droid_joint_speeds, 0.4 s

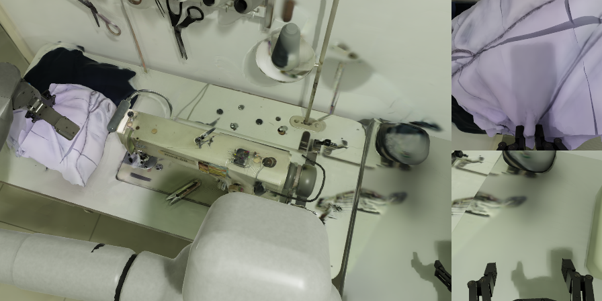R joints -53 23 58 -118 24 23 58, 262 -442 179, 78 28 -56, 35 -94 2, 72. L joints 75 82 -72 -85 21 -26 -67, 359 638 190, 27 20 -94, -92 34 -20, 11. Camera -35 22 1131, 40 12 -91, 28 -96 0

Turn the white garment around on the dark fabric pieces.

[0.00, 0.00, 0.00, 0.00, 0.00, 0.00, 0.00, 0.00, 0.04, 0.07, 0.00, 0.15, 0.67, -0.98, 0.49, 1.00]
